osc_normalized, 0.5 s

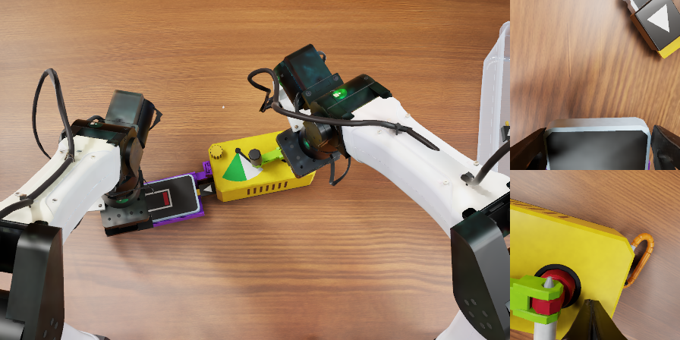R 317 -59 80, 16 10 -98, 46 -89 -2, 0. L 248 223 29, -3 13 -99, 97 22 0, 63. Camera 19 35 906, 31 -2 -95, -1 -100 1

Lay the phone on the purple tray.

[0.000, 0.003, -0.001, 0.006, -0.002, 0.000, 1.00, 0.006, -0.007, 0.000, 0.000, 0.000, 0.000, 0.52]
